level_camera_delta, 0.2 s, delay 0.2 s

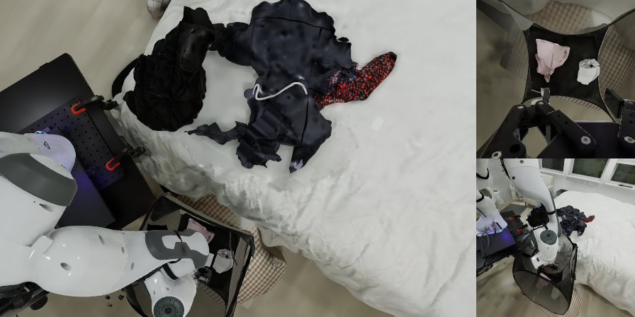R -159 1019 -324, 0 100 0, 94 0 -33, 74. Camera 1136, 0 100 3, 100 0 0

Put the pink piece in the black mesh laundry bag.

R500411499500500500499
